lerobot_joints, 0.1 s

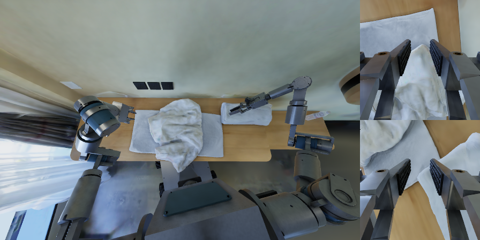R joints 147 -39 -107 -66 87 117 -33, 438 -414 156, 2 57 -82, 67 -62 -41, 31. L joints -147 -87 134 -104 -38 131 -125, 515 256 266, 26 4 -96, 87 -43 22, 31. Camera 246 20 874, 28 -6 -96, -21 -98 0
{"right_j1.pos": 146.7, "right_j2.pos": -39.5, "right_j3.pos": -106.6, "right_j4.pos": -65.9, "right_j5.pos": 86.5, "right_j6.pos": 117.1, "right_j7.pos": -32.7, "right_grip.pos": 33, "left_j1.pos": -147.5, "left_j2.pos": -87.0, "left_j3.pos": 134.3, "left_j4.pos": -104.2, "left_j5.pos": -37.8, "left_j6.pos": 130.7, "left_j7.pos": -124.9, "left_grip.pos": 33}

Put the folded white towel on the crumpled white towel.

{"right_j1.pos": 147.5, "right_j2.pos": -39.3, "right_j3.pos": -107.4, "right_j4.pos": -64.9, "right_j5.pos": 85.7, "right_j6.pos": 116.7, "right_j7.pos": -35.8, "right_grip.pos": 32, "left_j1.pos": -147.7, "left_j2.pos": -87.0, "left_j3.pos": 134.4, "left_j4.pos": -103.8, "left_j5.pos": -38.1, "left_j6.pos": 130.9, "left_j7.pos": -124.0, "left_grip.pos": 32}
